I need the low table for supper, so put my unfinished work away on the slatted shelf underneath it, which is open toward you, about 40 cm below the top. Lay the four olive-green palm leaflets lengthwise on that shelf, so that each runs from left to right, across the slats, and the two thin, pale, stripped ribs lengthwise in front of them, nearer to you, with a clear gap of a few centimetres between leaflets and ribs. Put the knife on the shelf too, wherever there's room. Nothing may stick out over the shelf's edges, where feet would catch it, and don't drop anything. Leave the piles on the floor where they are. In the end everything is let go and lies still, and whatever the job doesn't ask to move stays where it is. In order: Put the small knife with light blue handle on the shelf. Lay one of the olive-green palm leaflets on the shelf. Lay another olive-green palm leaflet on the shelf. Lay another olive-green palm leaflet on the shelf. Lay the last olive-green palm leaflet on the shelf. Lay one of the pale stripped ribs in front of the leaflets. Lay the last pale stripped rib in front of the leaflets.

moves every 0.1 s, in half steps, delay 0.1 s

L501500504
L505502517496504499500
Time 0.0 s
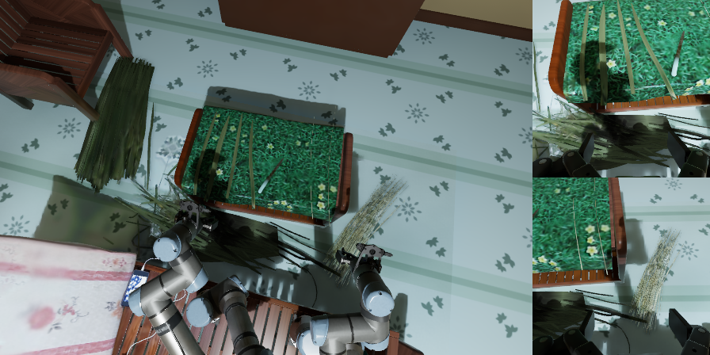C572 R586769267510589545597502475088 L442768302510588546597501476087

L513506540489506499500
L522512569481512499500
L540524597475516498500
L560540627467520500500
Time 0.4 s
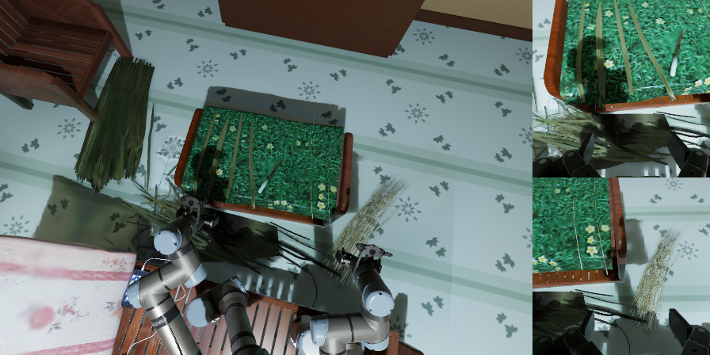C572 R586769267510589545597502475088 L443769306512590543596500473087

L588562653464524503500
L619588669460526506500
L655616678460528513500
L630598640470522510500
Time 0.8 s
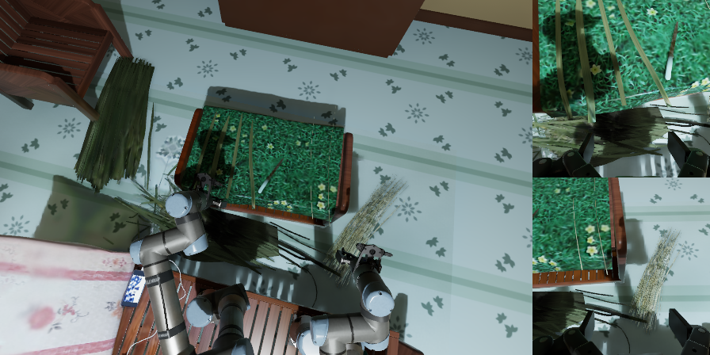C572 R586769267510589545597502475088 L452776323515595528593496464087

L655618633471524514500
L677636623472524518500
L644612592477518514500
L666630587478520518500
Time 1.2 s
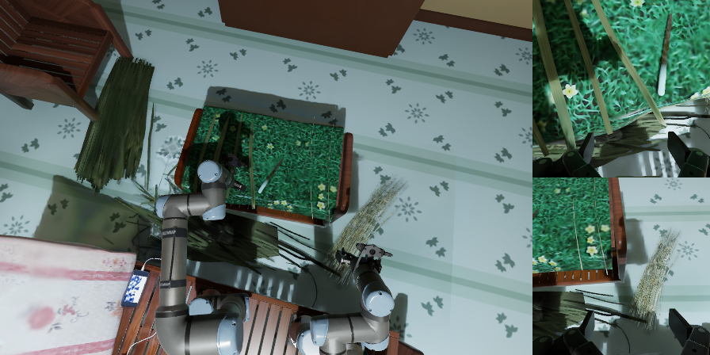C572 R586769267510589545597502475088 L470789340512598513590495456087

L675638574480520518500
L680646564482520519500
L668638551484518519500
L635612535490514515500
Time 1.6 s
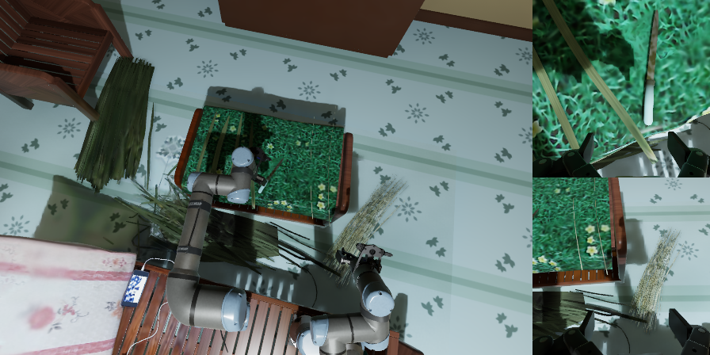C572 R586769267510589545597502475088 L490805349505600504586498449087

L592576519492510510500
L554546510495506505500
L528524505
L513512503
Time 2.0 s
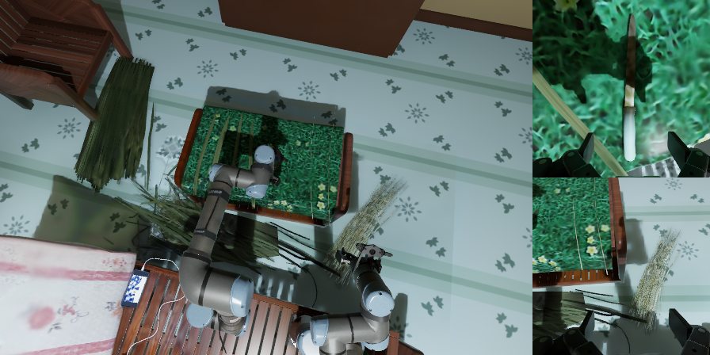C572 R586769267510589545597502475088 L503816352500600500583500445087

L507506502
L502502501
hold
hold
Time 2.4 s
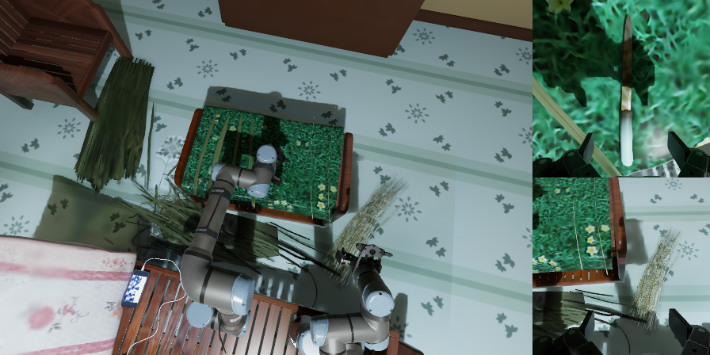C572 R586769267510589545597502475088 L504817353500600499583500444087

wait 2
L499508502500500500460
L499516502500500500460
L499522504500500500460
L499526504
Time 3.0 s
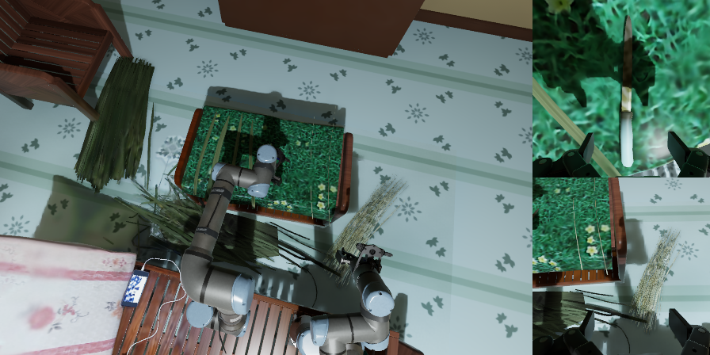C572 R586769267510589545597502475088 L504817353500600499583500444081

L499528502500500500464
L499526502500500500479
L499524502500500500491
L498522501500500500491
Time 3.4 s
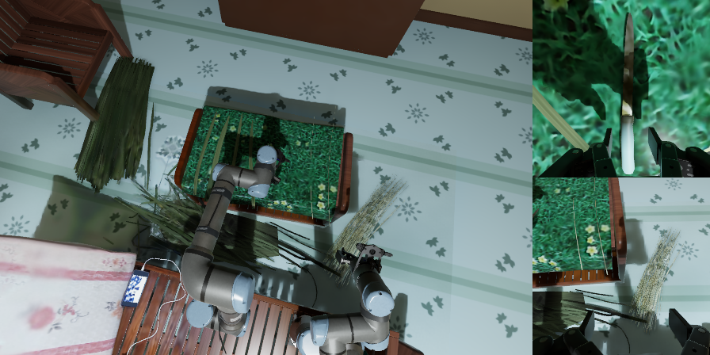C572 R586769267510589545597502475088 L504820353500600499583500444043

L498520501
L498518501
L498518501
L498516501
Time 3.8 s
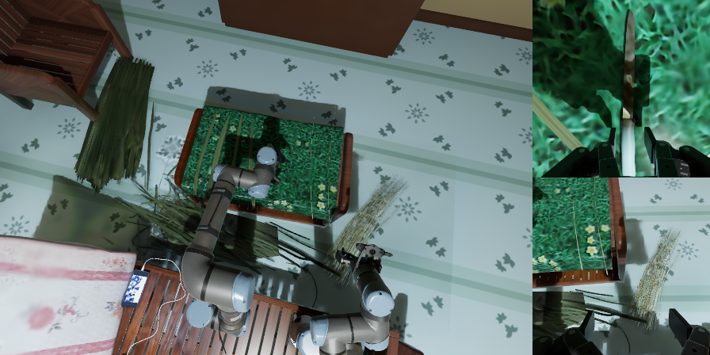C572 R586769267510589545597502475088 L504823354500600499583500444038

L498514499
L498514499
L498512499
L498512499
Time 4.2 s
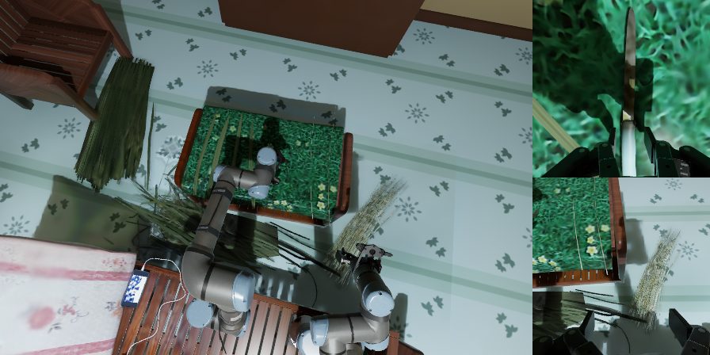C572 R586769267510589545597502475088 L504824354500600499583500444038

L498512501
L498512501
L498512501
L498510499
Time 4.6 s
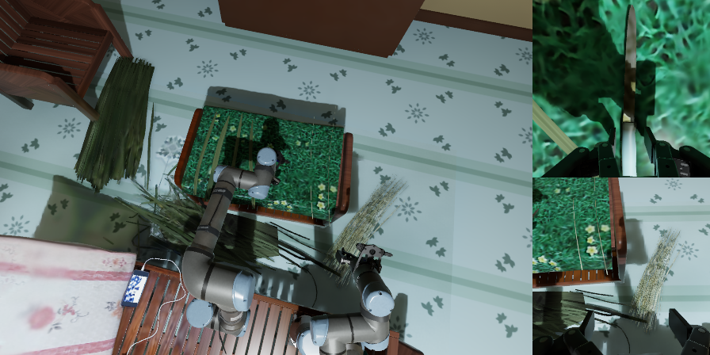C572 R586769267510589545597502475088 L504825354500600499583500444038

L498510499
L498510499
L498510499
L498510499
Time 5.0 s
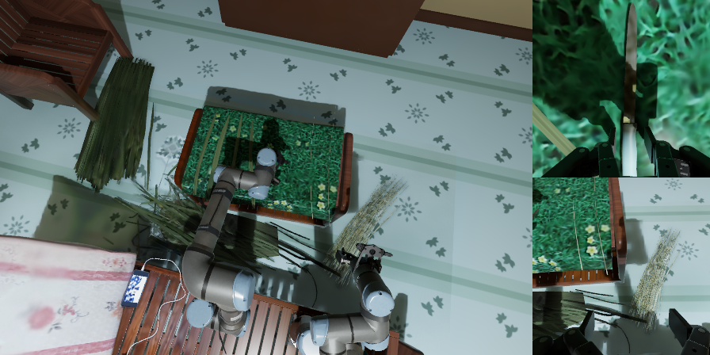C572 R586769267510589545597502475088 L504826354500600499583500444038

L500508500
L499508498
L499508498
L499508498
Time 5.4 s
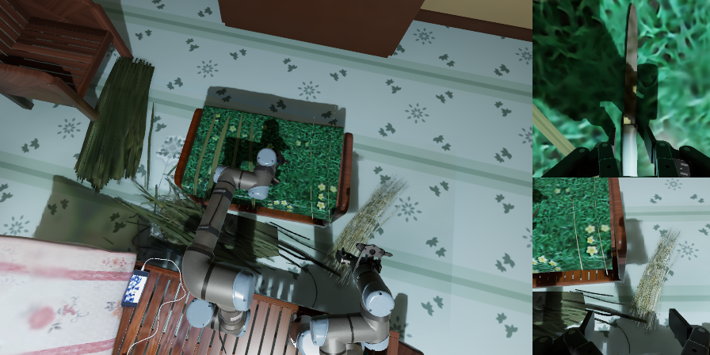C572 R586769267510589545597502475088 L504826354500600500583500444038

L499508496
L499508496
L499508496
L499508496
L499508496
L499508496
L499508496
L499508496
L499508496
L499500496
L499494496
L499494496
L499494496
L500494500500500500462
L501496502500500500462
L501496502500500500462
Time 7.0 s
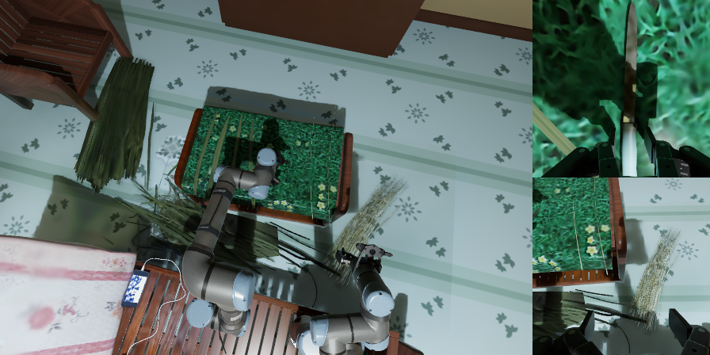C572 R586769267510589545597502475088 L504826354500600499583500444038

hold
L501500502500500500475
L501502502500500500482
L500502500500500500482
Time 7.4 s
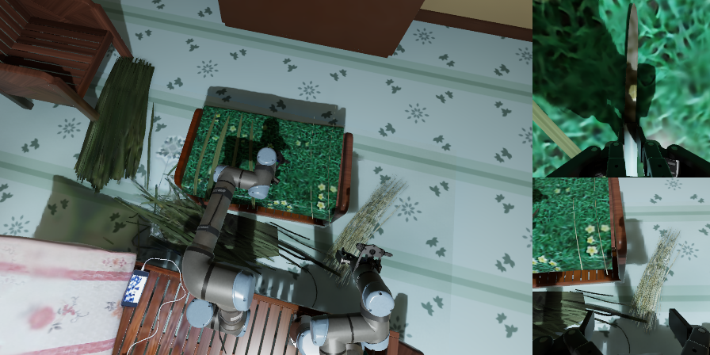C572 R586769267510589545597502475088 L504825354500600499583500444018

L500504500500500500482
hold
L500490500
L499478498
L499466498
L499456498
L499448498
L499452498
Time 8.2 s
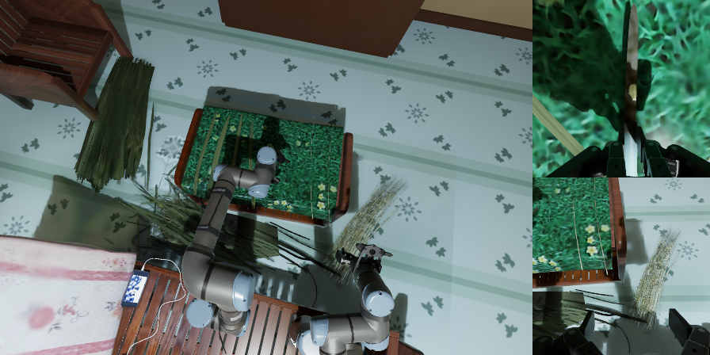C572 R586769267510589545597502475088 L504823354500600499583500444018

L499462498
L499474498
L499484498
L500488500
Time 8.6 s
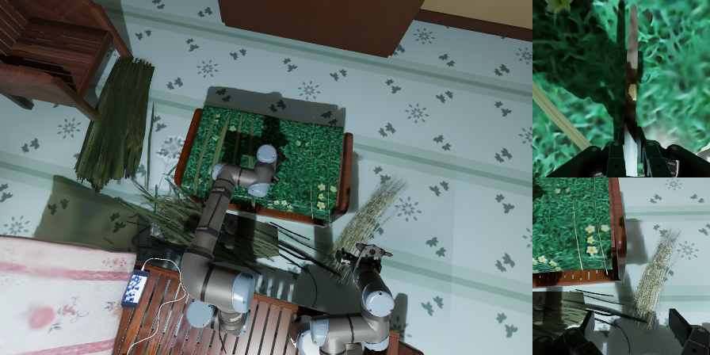C572 R586769267510589545597502475088 L504819354500600499583500444018

L500492500
L500492500
L500494500
L500496500
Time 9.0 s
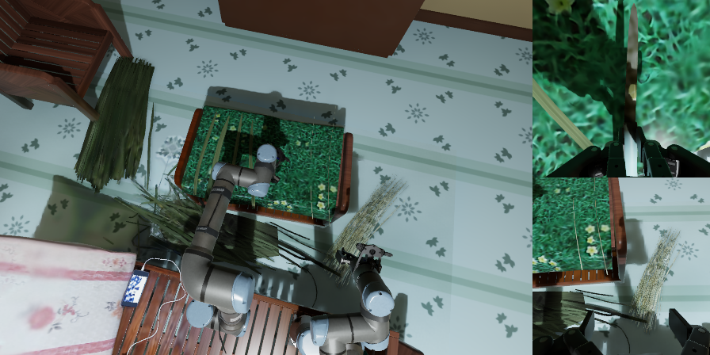C572 R586769267510589545597502475088 L504818354500600499583500444018

hold
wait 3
L495500497500498500490
L484494488504490499490
L468484471507476496490
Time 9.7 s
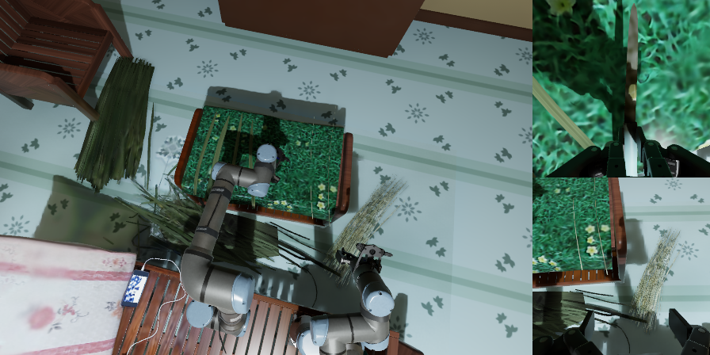C572 R586769267510589545597502475088 L504817354500600499583500445018

L447478450511462493490
L429470428514446490490
L413470405517432487490
L403474383521418484490
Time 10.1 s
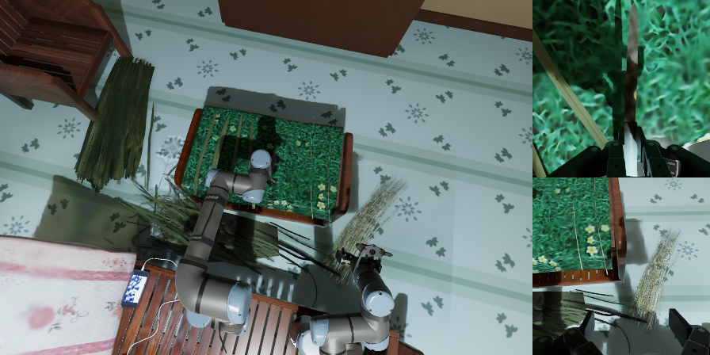C572 R586769267510589545597502475088 L499814349502600504590500457018

L395482362524408481490
L393496344525400477490
L395512331526396473490
L401532321527394470490
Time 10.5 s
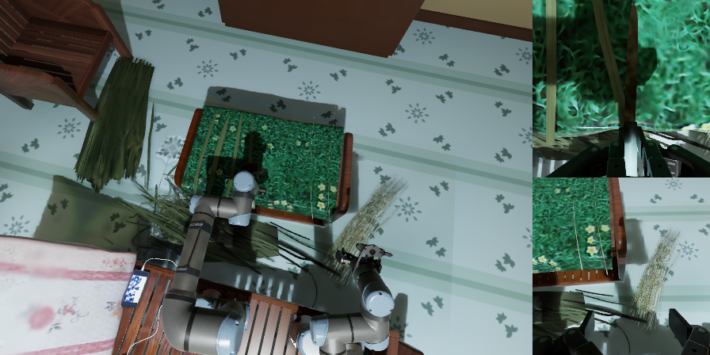C572 R586769267510589545597502475088 L486811333506599515600495491018

L411552321527394468490
L423570324526398466490
L433584333524402465490
L445592347522410465490
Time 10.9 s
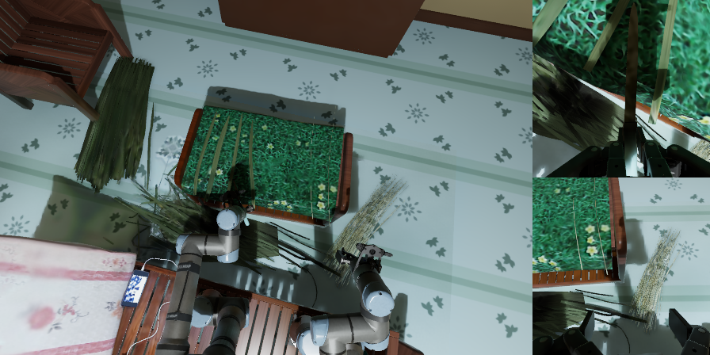C572 R586769267510589545597502475088 L475815312509595529592481533018

L456596365520420468490
L468592386518430473490
L477582411515444477490
L485564436512460482490
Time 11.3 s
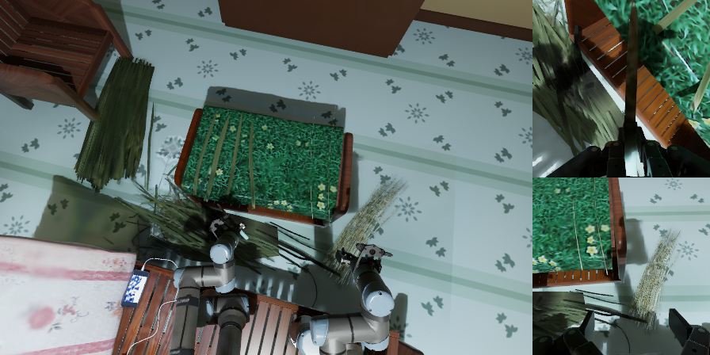C572 R586769267510589545597502475088 L469826295509591541573466560018

L491542459507474488490
L496526476504486493490
L497516488501492496490
L498510494
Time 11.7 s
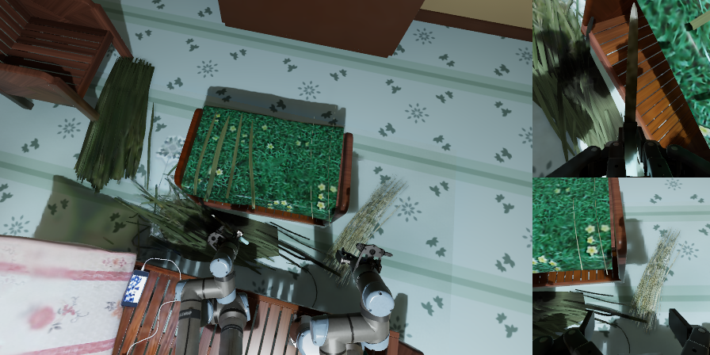C572 R586769267510589545597502475088 L468831289508589546562460567018

L499506496
L499504498
hold
hold
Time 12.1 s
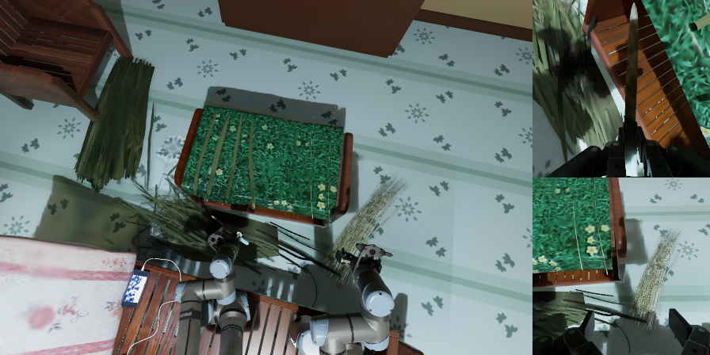C572 R586769267510589545597502475088 L468832289508589546561459568018

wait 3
L499502502
L497510511499498498490
L492520525499494498490
L488534542499490496490
L482550558496484493490
L475568571494480491490
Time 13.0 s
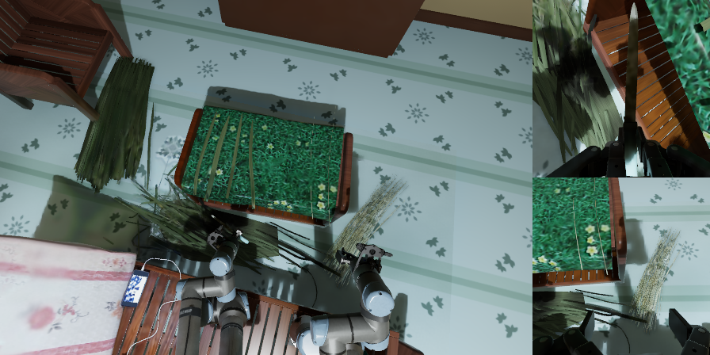C572 R586769267510589545597502475088 L467834291508589545559459570018

L469586578493476489490
L466604583493472487490
L462620582493468487490
L458636577490466486490
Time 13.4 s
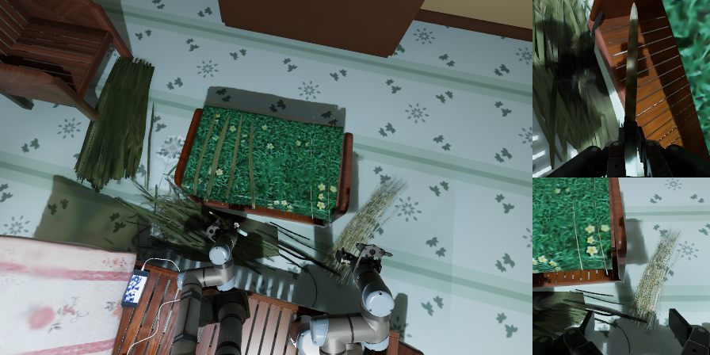C572 R586769267510589545597502475088 L464844301508590543550459576018

L456650568490464486490
L457660555490464484490
L457666542490462484490
L460668527490462484490
